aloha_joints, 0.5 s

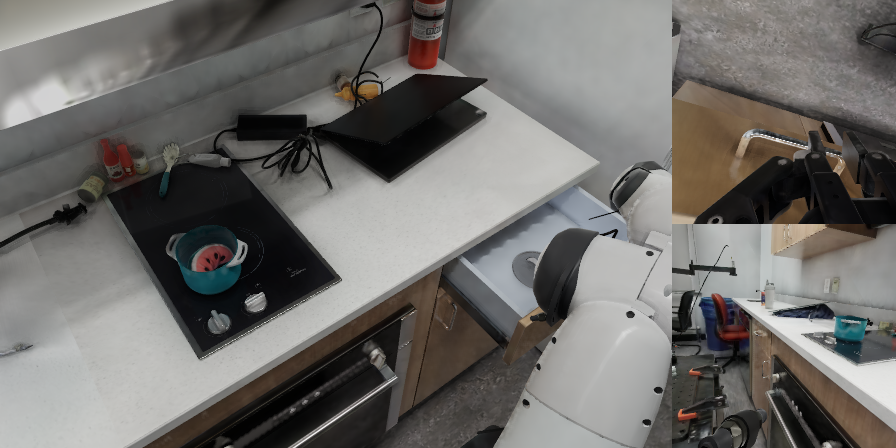R joints -66 49 -11 -79 18 119 -106, 212 -664 132, 9 16 -98, -37 92 12, 21. Camera 5 185 1077, 55 -39 -74, -57 -82 0
[-1.158, 0.859, -0.193, -1.380, 0.319, 2.079, -1.844, 0.24]

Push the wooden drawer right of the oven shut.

[-1.154, 0.965, -0.146, -1.343, 0.340, 2.178, -1.842, 0.25]
